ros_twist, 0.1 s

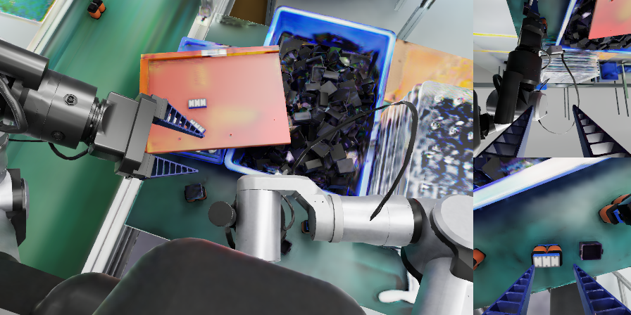R 246 -31 82, 17 -5 -98, -29 -96 0, 58. L 282 103 365, 14 -81 -57, 99 17 0, 57. Camera 143 -10 835, 30 10 -95, 30 -95 0

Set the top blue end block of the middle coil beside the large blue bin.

right_twist: {linear: {x: -0.001, y: 0.022, z: -0.023}, angular: {x: 0.00, y: 0.00, z: 0.00}}
right_gripper: {position: 0.058}
left_twist: {linear: {x: 0.000, y: 0.000, z: 0.000}, angular: {x: 0.00, y: 0.00, z: 0.00}}
left_gripper: {position: 0.057}
